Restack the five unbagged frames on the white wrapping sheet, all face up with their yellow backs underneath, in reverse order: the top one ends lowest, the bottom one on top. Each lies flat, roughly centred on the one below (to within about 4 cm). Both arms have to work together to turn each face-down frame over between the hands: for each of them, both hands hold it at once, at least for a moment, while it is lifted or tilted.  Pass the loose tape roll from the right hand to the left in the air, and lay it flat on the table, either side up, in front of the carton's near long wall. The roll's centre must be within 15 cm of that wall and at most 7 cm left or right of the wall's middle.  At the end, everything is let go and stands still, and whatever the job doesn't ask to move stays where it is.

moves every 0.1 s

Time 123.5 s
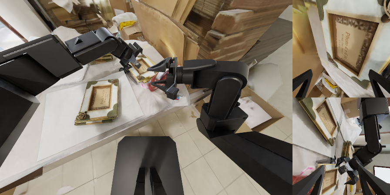C559 R504558310410534525473408528059e587592272 L485585372538575555435564458099e410536300

L491498490
L490498491500499499500
L490498491
L492499491
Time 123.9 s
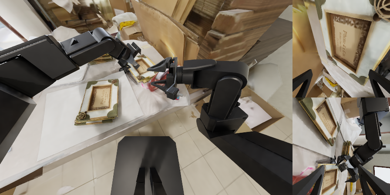C559 R504558310410534525473408528059e587592272 L483584370537574556435564459099e407536299

L494499493
L496500495
L497500495
L497501495
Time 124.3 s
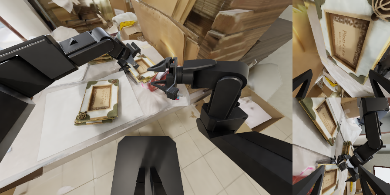C559 R504558310410534525473408528059e587592272 L483584370538574556435564459099e407536298

L497501495
L496500496
L498499498
hold
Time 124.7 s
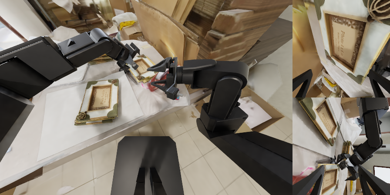C559 R504558310410534525473408528059e587592272 L482584369538574555436564458099e405536297

hold
hold
L491510495503502496500
L482521490505504492500
L475526489502501497500
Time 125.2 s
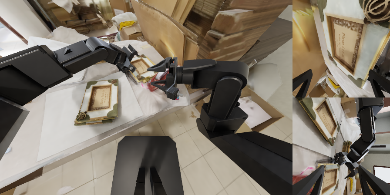C559 R504558310410534525473408528059e587592272 L478587367546568557441572463099e401540292

L489525496502499497500
L510519503505501494500
L513519505503501494500
L514519508502500495500
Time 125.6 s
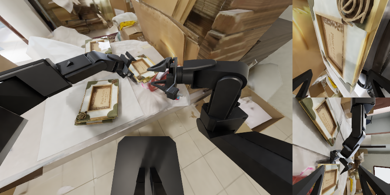C559 R504558310410534525473408528059e587592272 L478594367551560561447578467099e399545288

L517511512504500494500
L518510511504500494500
L509500507503499495500
L502487504503499495500
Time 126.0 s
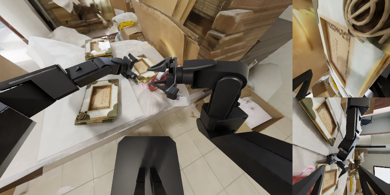C559 R504558310410534525473408528059e587592272 L483595370556552564454584471099e401550289

L499483503504500494460
L501487500504501494460
L497492498503500496460
L496491499503500496460
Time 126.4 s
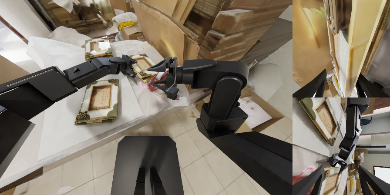C559 R504558310410534525473408528059e587592272 L483591370560545566460589476041e400551287

L498488500503500495460
L498489500503500495475
L497493499503500496486
L494498497502500497488
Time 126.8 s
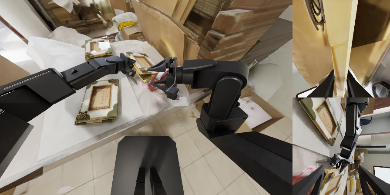C559 R504558310410534525473408528059e587592272 L483587370563537568468592480020e398552285

L495498498501500498489
L497497500501500500489
L499497501
L500498501
L500498501
L500498501
L500498501
L500498501
L500498501
L500498501
L500498501
hold
L491488494
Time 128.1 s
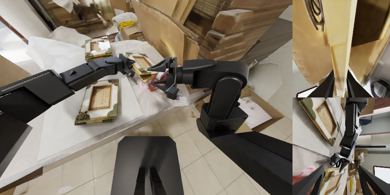C559 R504558310410534525473408528059e587592272 L481587369564536568468593480020e397552283

L482478488
L480476487
L483476484501502499490
L488476477501505498490
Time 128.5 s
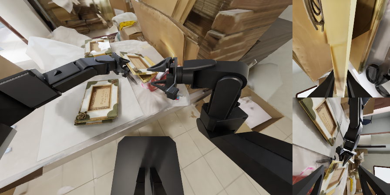C559 R504558310410534525473408528059e587592272 L473582363564538567467592480020e389547277

Re512494501 L488477476501504498490
Re516492501 L485481475501504499490
R505504504499502498500 L487485470500506499490
R502499505 L486486467500506499490
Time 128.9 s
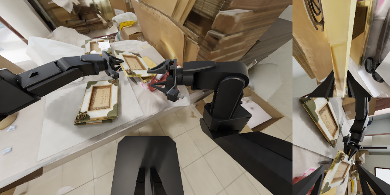C559 R504559309409535523472408528059e591590271 L467575353568537563466592483020e381541268

R499495503e514491503 L484488466500506499490
R500496503e519488503 L484488466500506499490
R504504502 L484488468500505499490
L483489469499505499490
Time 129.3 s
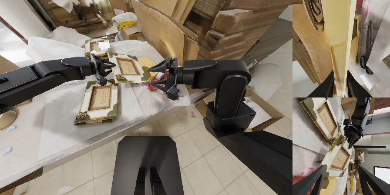C559 R505558310410535525472408528059e594588272 L460572340573537557464592486020e374534257

R498498498e517488502 L482490468499505499490
R498498498e521485503 L481491470500505500490
R503505501 L479493471499505500490
R501499502 L478494472500504500490
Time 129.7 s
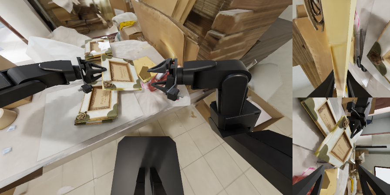C559 R505559309410535525472408528059e599585273 L452569328578537551464593489020e370526245

R498497499e515487504 L477496473500503500490
R498497499e518485504 L475499474499504500490
R503503500 L475500474498504500490
L472503476498502501490
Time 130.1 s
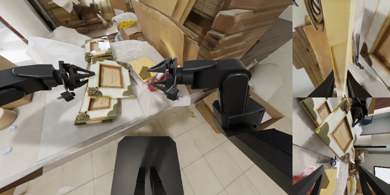C559 R504559310410535525472408528059e602583274 L443567318581535546464593493020e367517235

R499498499 L469505476498502501490
R499498499e512489502 L468506477498502501490
Re512488503 L465508479497501502490
R503502501 L465511481497501502490
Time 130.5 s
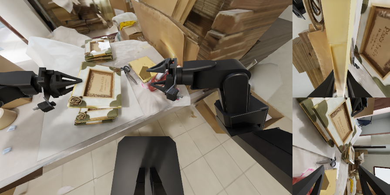C559 R504558309409534525473408528059e604581274 L433566307584535540463593496020e367509228

L467515482498500502490
R499498500 L477523490
R499498500 L486529496497498502490
R499499501497507502460 L493530499498499500540
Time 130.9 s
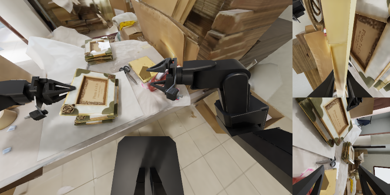C559 R504558310410534526473408529052e604581274 L426573303584537540461592496024e368507227

R500499502494515504460e489514490 L495531499499499499540
R498496501494517507460e484521485 L495533499497499499532
R498501498494516506475 L491532498497499500511
R497496498494516507493 L479521498
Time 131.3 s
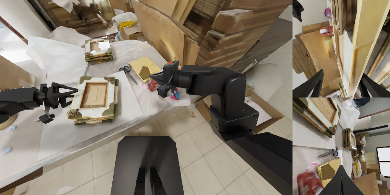C559 R505559313418534546488411543000e598587270 L423581302584536540462592497059e367511230

R496496497494515507500 L469514496497498500500
R496496502494514507500 L468496498497497501500
R496498503493513507500 L473482498498497502500
R497499503495509505500 L479479499500497502500
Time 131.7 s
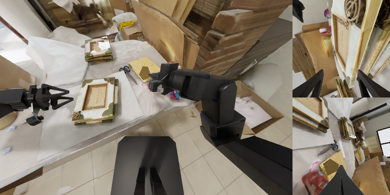C559 R504559315426533559504414552000e590594267 L415579299584537539462592493059e367508229

R496501506493509506500 L491475508498495501460
R497503513490513507500 L503471515494493499460
R492505517487512509500 L515473520493491498460
R493508522486512509500 L520482525491487498475
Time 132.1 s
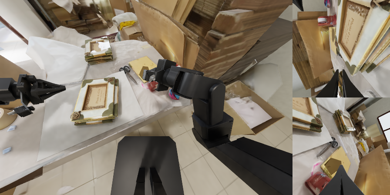C559 R502559321434534567521423560000e581597266 L413572306577544547463590477003e368503225

R495509525486513508500 L527489526489487497494
R495509526485513508500 L529488526490489497500
R495509525486513508500 L536491528490490496500
R495507525487512508500 L537493529490490495500
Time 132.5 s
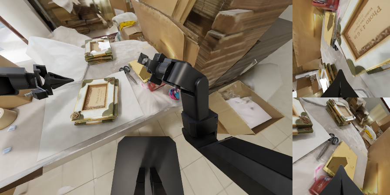C559 R500562330442541571539438568000e570599266 L420571317565553554471583452000e367507226

R498505516491508506500e489499504 L530492519495495496500
R499505516492508505500e494497506 L528494519496495497500
R499505518492509504500 L528499523491491497500
R496504517492508503500 L533496524494495496500
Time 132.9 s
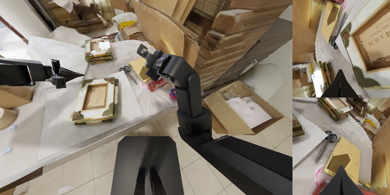C559 R499565337448546572552450570000e565599268 L429571325560558556480578441000e367516234

R496503515492507505500 L534496524495495496500
R500502518492509505500e497494511 L529500524493492498500
R503505519491510505500e501493512 L534499527493493497500
R499505516493507503500 L533501528493493497500
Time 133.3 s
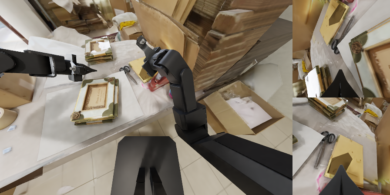C559 R499566344453551572563462568000e562598271 L440572333554563556488571431000e370525247

R501508515492508503500 L529502530493492498500
R501507515491508505500e498494510 L530503529492491497500
R502501512494506504500e505492512 L522502521495495498500
R503503511495505501500 L522504519494495498500
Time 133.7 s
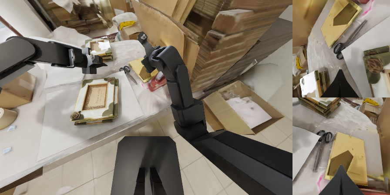C559 R499568349458556571572473564000e561596274 L449572342549567557498566425000e375532260

R504507512493507503500 L523507523491492499500
R504508515491508505500e501493509 L535508527491493498500
R503502511494506504500e507492511 L528506518494496498500
R503502510496505501500 L523507518493495499500
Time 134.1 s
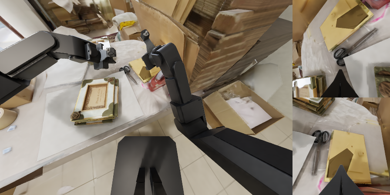C559 R501570353461560570579483559000e561594277 L458573350544571555506558419000e382537272

R506508512493507503500 L524508522491492499500
R505509514492508504500e503493509 L531507527492492498500
R505503512494506504500e507491511 L529507516493496498500
R502501508496503501500 L520507514494497499500
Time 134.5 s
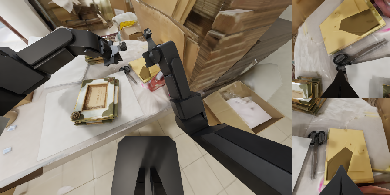C559 R502573358464564567584492554000e562592280 L466575358539575553516551415000e390539282

R505505508495505501500 L515506514494495500500
R504505507496504502500e507493507 L518505514494496500500
R503501507497504502500e511491509 L520505510495498499500
R503501505498502500500 L514504509496498499500
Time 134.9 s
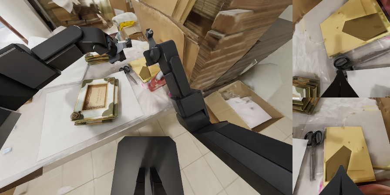C559 R503574360466567565587497549000e563590283 L470576362536578551521546414000e395540287

R503502504 L511505507496498499500
R502503503498502501500 L511504506497499500500
R503502504498503501500e510492507 L513504505497499500500
R502501504498503501500e512491509 L513503505496499499500
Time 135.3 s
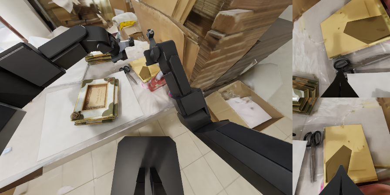C559 R503575361466569564588500547000e564589284 L472577364535579550524544414000e398540289

R503500504 L513503505496500499500
R502500502 L509503505
L507503502
Re505496503 L506503500
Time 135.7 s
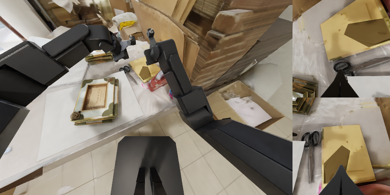C559 R504575362467569564589500546000e566587286 L473577366535580549525543413000e399540291

Re505496503 L506503500
L506503500
L506503500
L505501500
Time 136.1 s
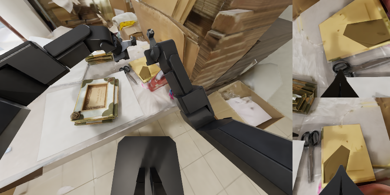C559 R504576362467569564589499546000e567587286 L474578366535580548525542413000e400540292

L503500500
hold
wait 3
Le498485503
Le496470505
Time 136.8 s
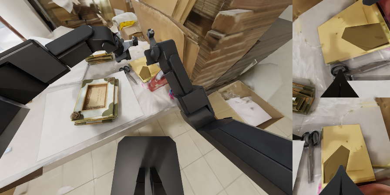C559 R504576362467569564589499546000e568587286 L477578366537580547524541412000e401537293

L494498500501499503500e495462505
L493499499e496460503
L493501498e497457503
L497499499e500462504
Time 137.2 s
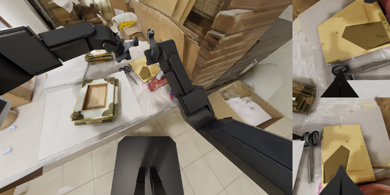C559 R504576362467569564589499546000e568586286 L477578366535581547524541412000e400526295

L498497499
L497500499
L496500501
L497498502
